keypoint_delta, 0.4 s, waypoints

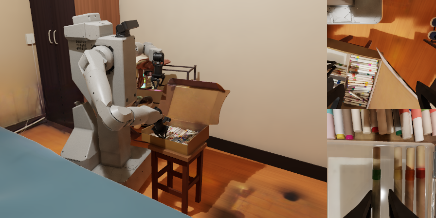R -2 857 1791, 23 92 31, 80 0 -59, 20. L -42 576 2059, -4 100 -3, 34 4 94, 89. Camera 877, 0 34 94, 100 0 0

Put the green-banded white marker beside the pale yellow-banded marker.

R509496493508500496497500505 L500500500498500496502500504
